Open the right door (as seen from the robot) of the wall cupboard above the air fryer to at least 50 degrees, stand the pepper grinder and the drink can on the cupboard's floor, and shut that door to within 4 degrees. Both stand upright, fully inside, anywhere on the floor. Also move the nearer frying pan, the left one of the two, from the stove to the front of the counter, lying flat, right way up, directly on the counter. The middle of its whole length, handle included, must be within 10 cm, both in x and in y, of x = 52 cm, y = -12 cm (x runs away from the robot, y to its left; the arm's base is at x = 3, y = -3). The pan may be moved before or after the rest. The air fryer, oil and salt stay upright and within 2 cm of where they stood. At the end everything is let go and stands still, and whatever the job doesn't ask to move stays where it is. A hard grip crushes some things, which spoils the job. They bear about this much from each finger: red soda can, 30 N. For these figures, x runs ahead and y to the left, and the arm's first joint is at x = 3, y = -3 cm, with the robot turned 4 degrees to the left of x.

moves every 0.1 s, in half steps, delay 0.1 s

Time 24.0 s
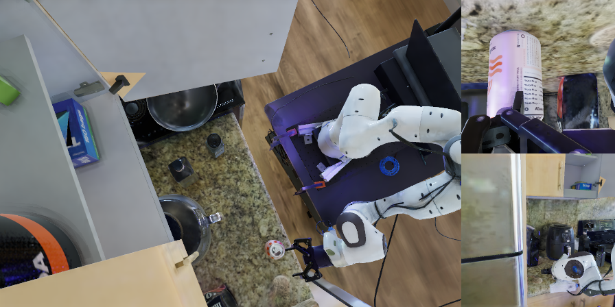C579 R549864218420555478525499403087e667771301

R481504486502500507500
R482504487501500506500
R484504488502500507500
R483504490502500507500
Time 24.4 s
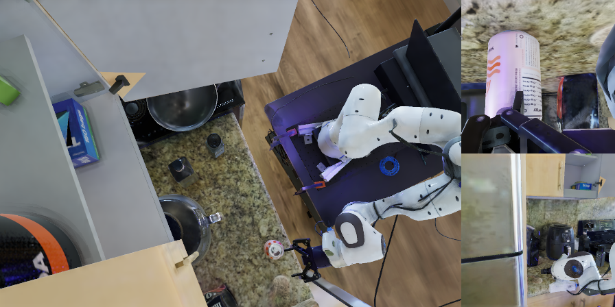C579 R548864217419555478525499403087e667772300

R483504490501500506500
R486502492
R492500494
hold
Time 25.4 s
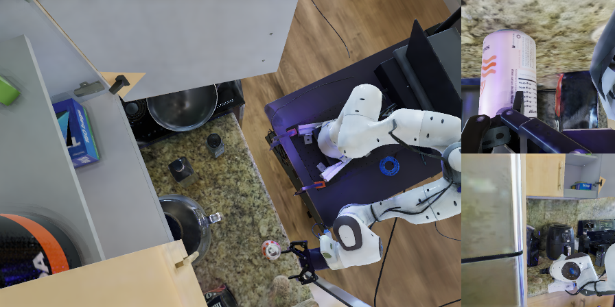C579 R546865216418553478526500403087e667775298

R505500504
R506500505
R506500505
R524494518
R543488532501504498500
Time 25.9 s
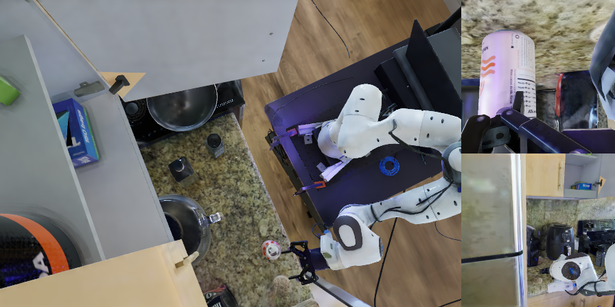C579 R546865215418553478526500403087e668775299

R524486558501512498500
R499484582501520498500
R479488584502522497500
R457498570502520497500
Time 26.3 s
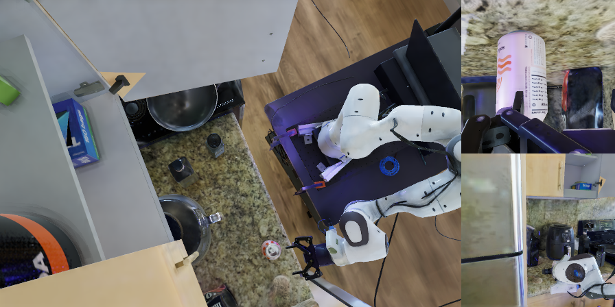C579 R548862223416551482521499402087e671774304

R446506552502518494500
R445510536502514494500
R456510522502510494500
R461512508502506494500
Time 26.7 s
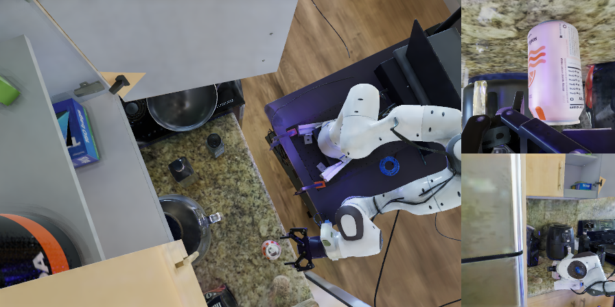C579 R541862230415551488513499401087e670774303

R467516500502502494500
R469516494502500494500
R470518493504500495500
R474516491505500496500
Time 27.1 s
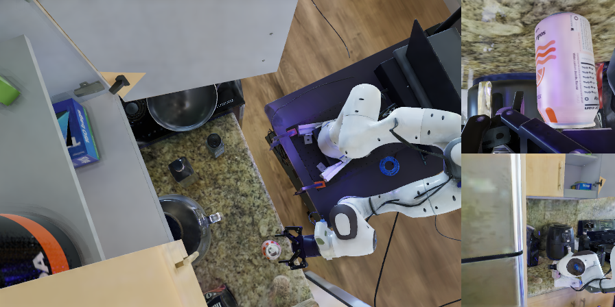C579 R537862231415551489512498401087e668774299

R476516489505498496500
R477514488505498496500
R474512488505498496500
R477512488506498499500
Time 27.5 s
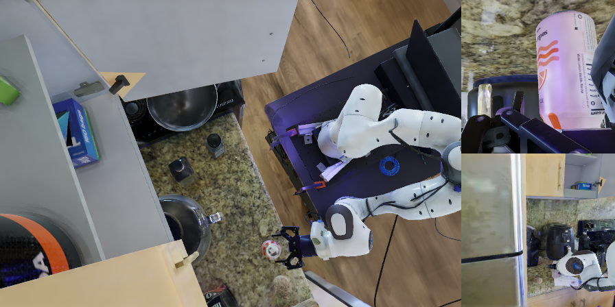C579 R535863231415552489511497401087e666774297

R481510488506496499500
R487508488506496499500
R488506489507496500500
R490506490507496500500
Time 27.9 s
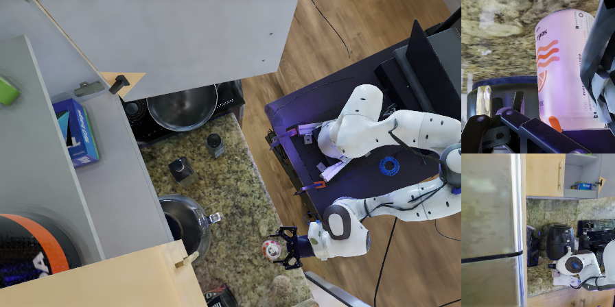C579 R534864230416553489511497401087e665774295

R490506490507496500500
R489504492507498500500
R489502494
R492502497
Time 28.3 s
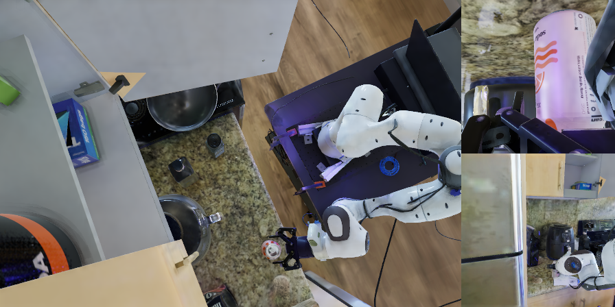C579 R533864229416553489512499401087e665775294

R498500499
hold
R506500502
R505500504
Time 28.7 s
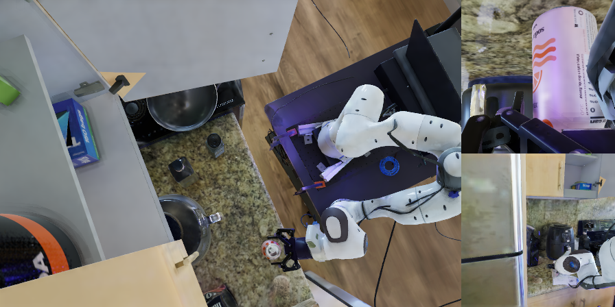C579 R532865229416553490512500401087e664775293

R505500504
R505498504
R505498504
R505498504
R505498504
R505498504500500500477
R502498504498500499477
R501498506498500499478
R498498506498502499491
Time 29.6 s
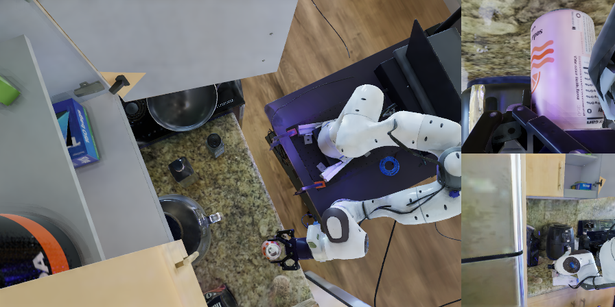C579 R533865228416553489513501401069e664775293

R500500507
R499500504
hold
hold
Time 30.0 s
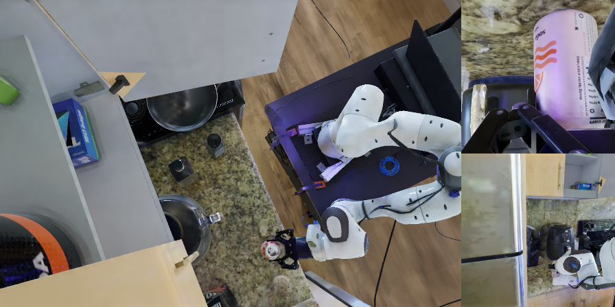C579 R532865229416553490512501401065e664775293

hold
hold
hold
hold
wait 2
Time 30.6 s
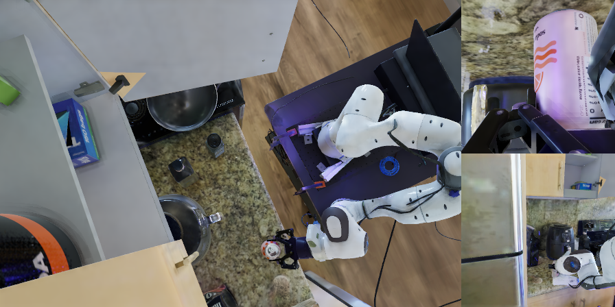C579 R532865229416553490512500401065e664774294

hold
R504476501
R507454500
R512432501
R518422503
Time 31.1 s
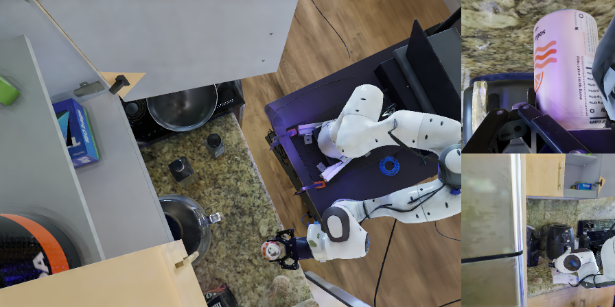C579 R532859229415552489511498401065e664772297

R518430506507496498500
R515440506507496498500
R509464504507496498500
R503482502507496498500
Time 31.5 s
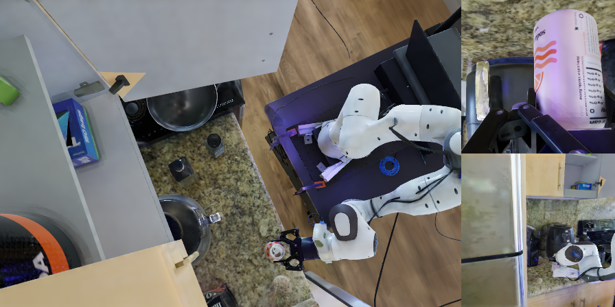C579 R535849230416553489511497401065e665766304

R498494499507496500500
R495496496506496502500
R495494496506496502500
R495494494506496502500
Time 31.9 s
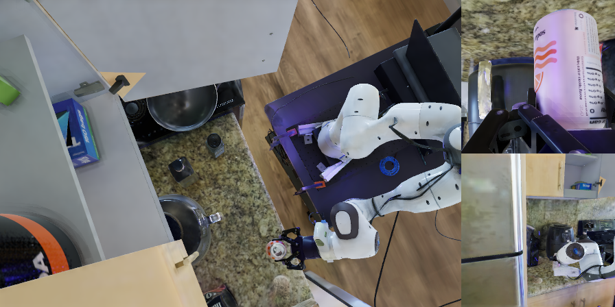C579 R536849230416554489511497401065e665764305

R495494494506498502500
R495494494
R498494493
R498496493
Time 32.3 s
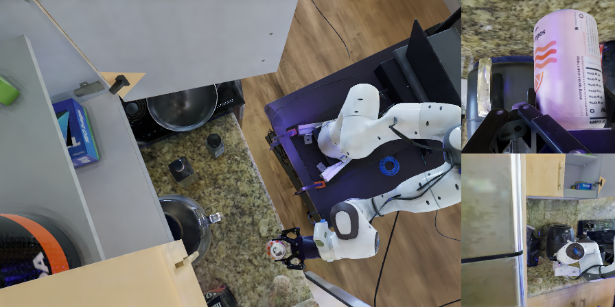C579 R535849230416553490512500401065e664764305

R498496493
R498498496
R497500498
hold
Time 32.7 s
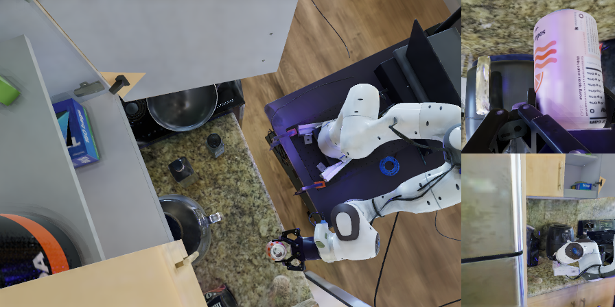C579 R535848229416553490512500401065e664764305

hold
hold
hold
hold
hold
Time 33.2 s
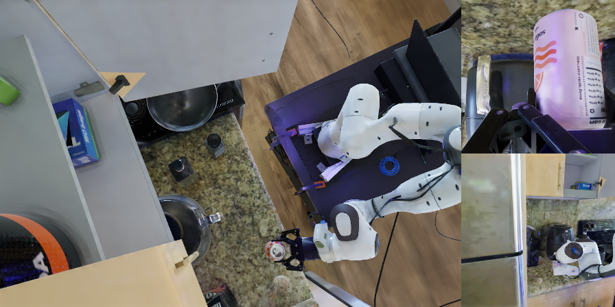C579 R535848230416553490512500401065e664764305

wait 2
R487468508500506500500
R474432518500514500500
R458392529500520500500
R455370534498522499500
R460364537498520496500
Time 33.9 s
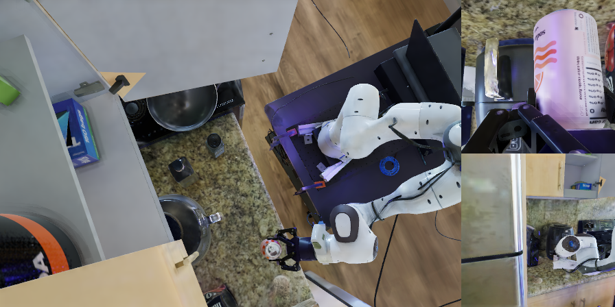C579 R527835233414551498503501400065e663761307

R461366538498520493500
R464368538499516494500
R462368537498514496500
R462368534498510496500
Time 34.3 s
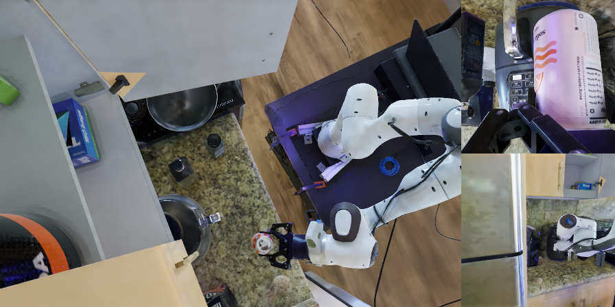C579 R519813239415552507493501400065e659755312

R463366532498508496500
R463366530
R464364528
R462366527
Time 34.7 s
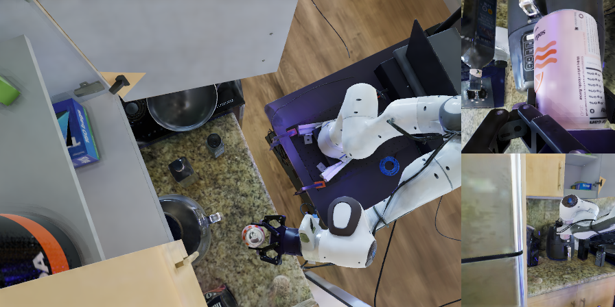C579 R511794245415552510488501401065e656751315

R464366525498496496500
R463366522498492496500
R463366520498488496500
R463366520498484496500
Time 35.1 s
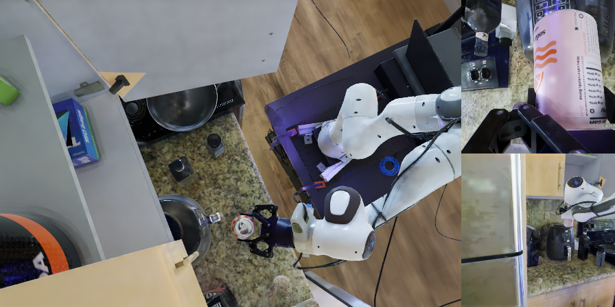C579 R503773252415551510489501401065e652746318

R461366518498480496500
R462366517498476496500
R462364514498472496500
R463364510496470495500
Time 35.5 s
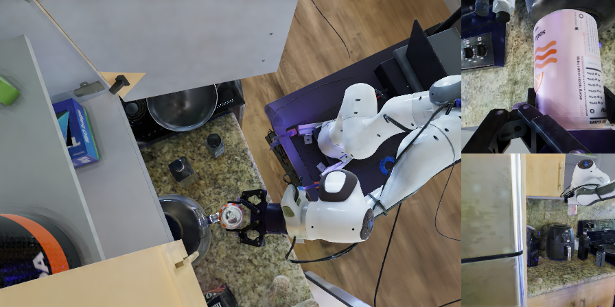C579 R494749260414551503498502400065e645741324

R462364507496466495500
R463364502495464494500
R464362501493464492500
R463360500493464492500
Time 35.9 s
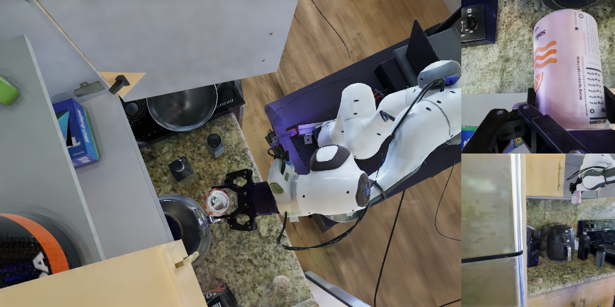C579 R486731266414551494509503400065e638736330

R462356497495462494500
R460354493494462495500
R457352490494462495500
R441364478492464497500
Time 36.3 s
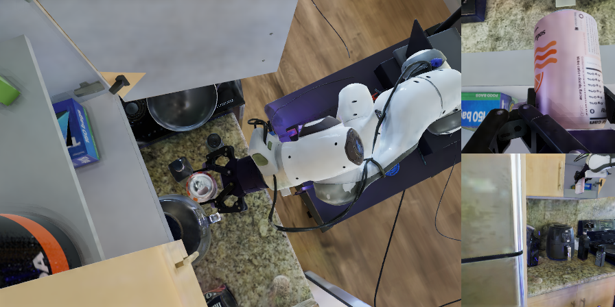C579 R479711273417552482524503403065e626732335

R425374466492466497500
R415410446492472497500
R412442431492478497500
R424462425493482500500
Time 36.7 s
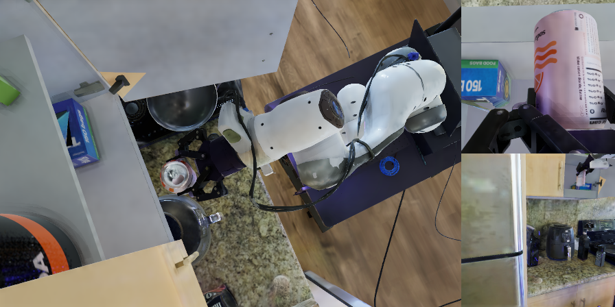C579 R464696275420554472535503406065e607730334

R430476420493486500500
R436482422493488500500
R453480430493490500500
R453480432494492501500
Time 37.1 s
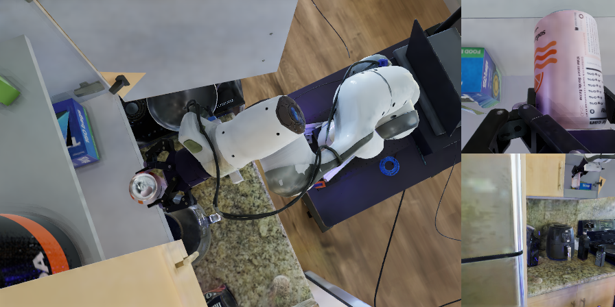C579 R451698268422554469538501408065e591731330

R457480438496494502500
R474478445496494502500
R477478448493494502500
R484478451493496502500
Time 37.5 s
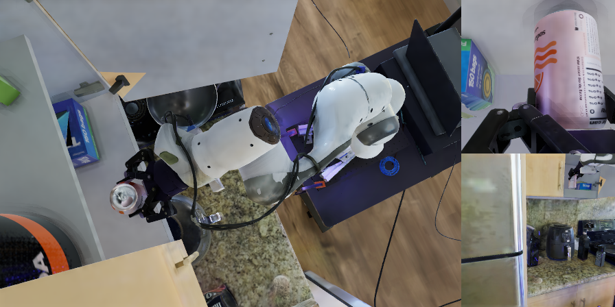C579 R443699264423555468539502408065e582734328

R495476456493496502500
R501480458494496501500
R507484460494496501500
R510484463494498501500
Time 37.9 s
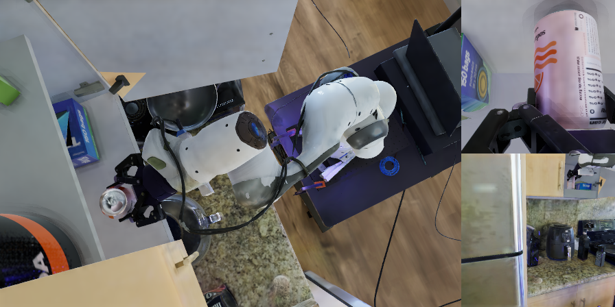C579 R438700262423555468540502408065e576736326

R516488465493498502500
R520490467493498502500
R521492468492498501500
R521498468492498501500
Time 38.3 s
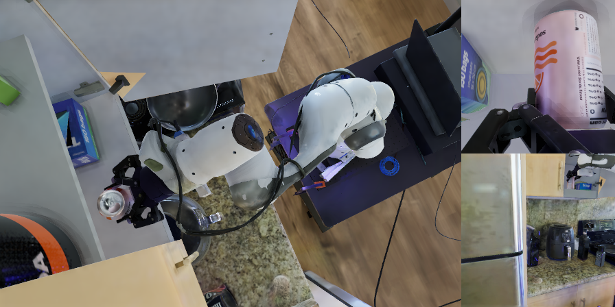C579 R437701262422555468540503408065e575737325

R521504468492498501500
R523506470493498500500
R526506472493498500500
R529506474494498498500
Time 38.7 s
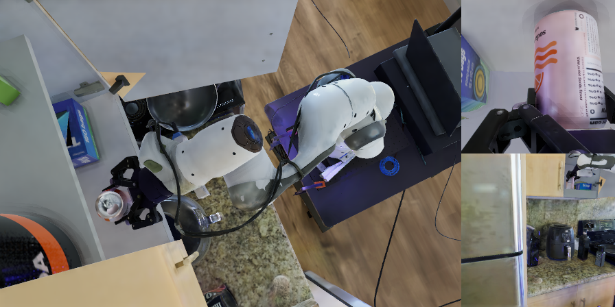C579 R436701261422553468540503408065e575737325

R529506474494498498500
R531506476495498496500
R531506476495498496500
R530506477495498496500
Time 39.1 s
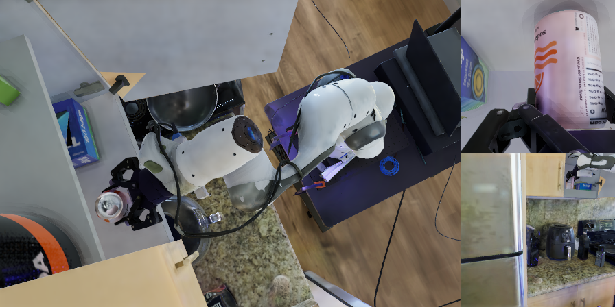C579 R437701260422553467540502408065e576736325

R525506484
R516506489
R506506495
R501506496
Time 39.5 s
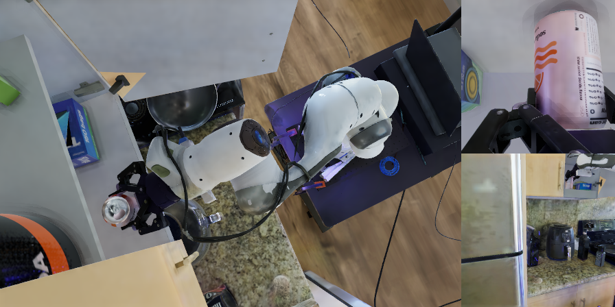C579 R440701258422553466540501408065e578735326

R500506497
R497506498
R498506499
R497506500
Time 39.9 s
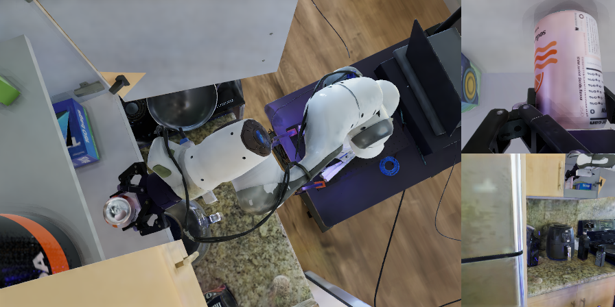C579 R440701258422552466541500409065e579735326

R497506500
R497504500
R497504500
R497504500
R497504500
R497504500501500498517
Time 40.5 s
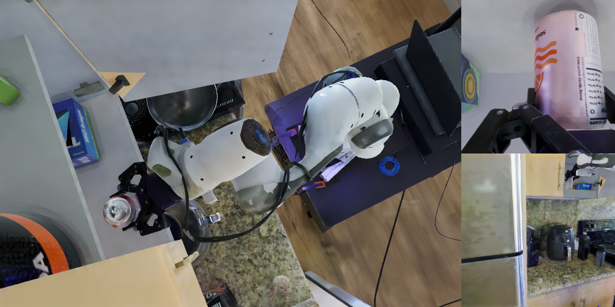C579 R440701258422553465541500409065e579735326

R497504500501500498517
R497504500501500498517
R497490500499500502506
R500478503
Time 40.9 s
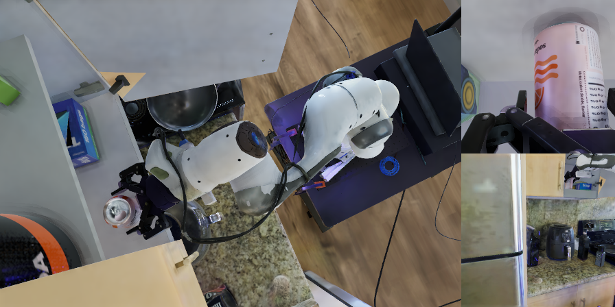C579 R440705257424555466541500409082e579735326

R500474503
R500476503
R500482503
R499490502
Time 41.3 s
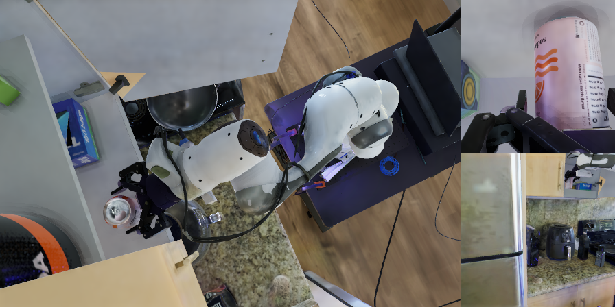C579 R440702258423553465541500409082e579735326

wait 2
R497502498
R497502498
R521498508
R544492518
R570494533502502501500
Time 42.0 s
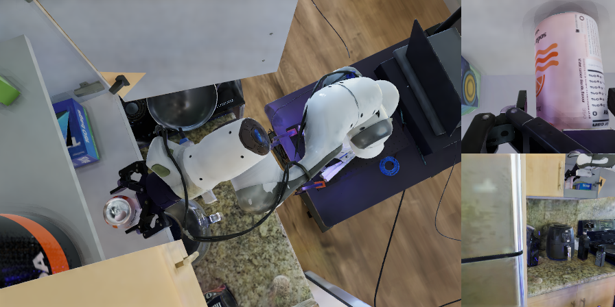C579 R440701258423553465541499409082e580734327

R594500548503506500500
R603510552504508501500
R602534557504514501500
R592554557504520501500
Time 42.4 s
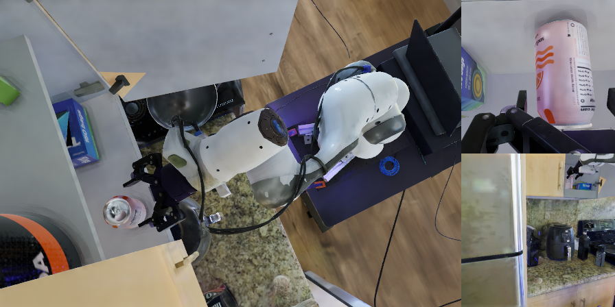C579 R450698263422553466539499408082e590732329

R576566552503522500500
R563568550503524500500
R552560544503522502500
R544550538503520502500
